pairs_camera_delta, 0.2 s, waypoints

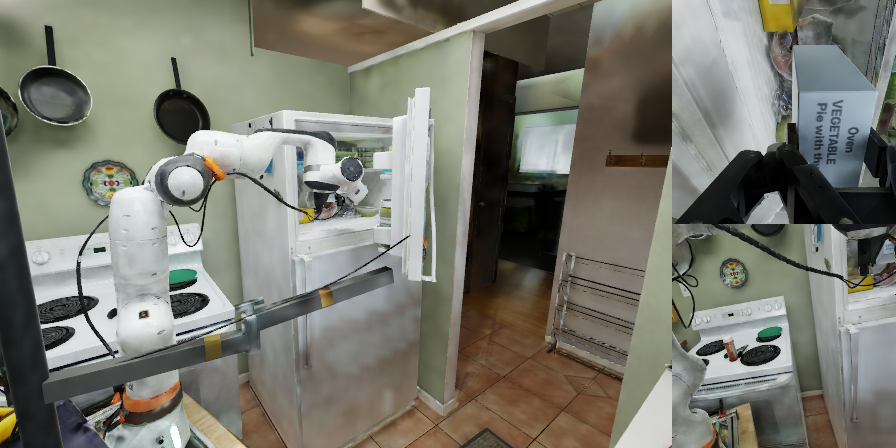R 2 -126 1232, -12 8 99, -5 -100 8, 48. Camera 587, 0 -98 -20

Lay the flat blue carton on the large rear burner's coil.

position x=-25 y=+25 z=-112 rotation rx=-2.4 ry=+4.9 rz=+1.5 grip=-40
